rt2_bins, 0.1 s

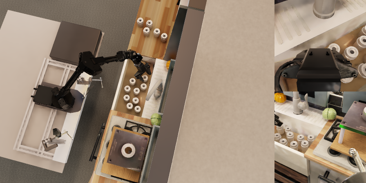R 352 234 -19, 53 -36 -77, -51 -86 5, 43. Camera 399 -114 1241, -5 20 -98, 97 24 0

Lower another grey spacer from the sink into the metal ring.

0 127 130 125 128 128 128 40
